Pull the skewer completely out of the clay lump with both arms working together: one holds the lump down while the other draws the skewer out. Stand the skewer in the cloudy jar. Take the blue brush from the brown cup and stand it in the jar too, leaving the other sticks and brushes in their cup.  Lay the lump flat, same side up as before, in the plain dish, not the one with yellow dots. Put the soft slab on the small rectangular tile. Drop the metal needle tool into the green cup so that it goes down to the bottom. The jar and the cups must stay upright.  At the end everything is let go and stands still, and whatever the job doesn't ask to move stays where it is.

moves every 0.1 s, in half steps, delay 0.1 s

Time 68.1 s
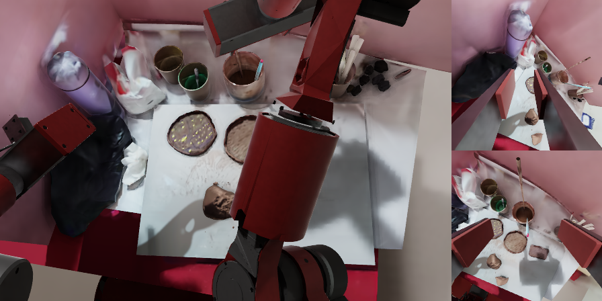C571 R498622338486592536593501536082e497597246 L431618299500575566581461544023e422627208

hold
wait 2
R497514488498504500500e495508492
R485552459488512499500e486528471
R468598422478522500500e476550446
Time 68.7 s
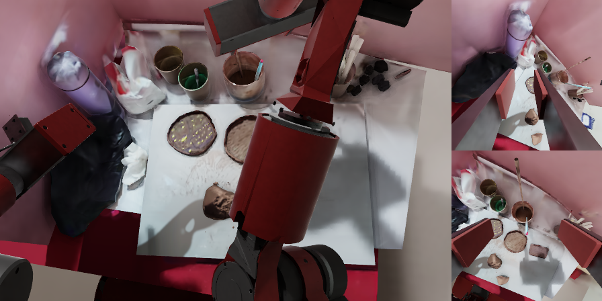C571 R498624336487593535595501532082e496599244 L431618299500575566581461544023e422627208

R458624389472532500500e466564420
R448634361468538498500e459566403
R443626346470538496500e458558393
R445606345472536496500e460546391
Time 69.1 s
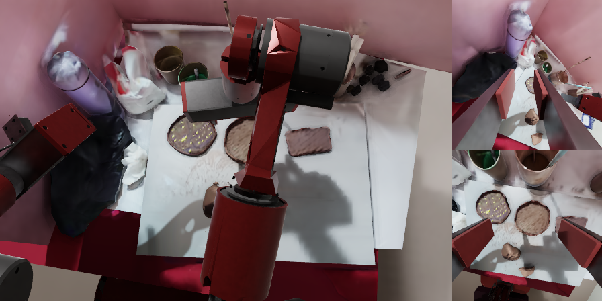C571 R488650310495598517600504506082e490610228 L431618299500575566581461544023e422627208

R452584359476534496500e465530402
R462558386482526495500e472520422
R477530431488514497500e485508453
R492512474496504500500e495502484
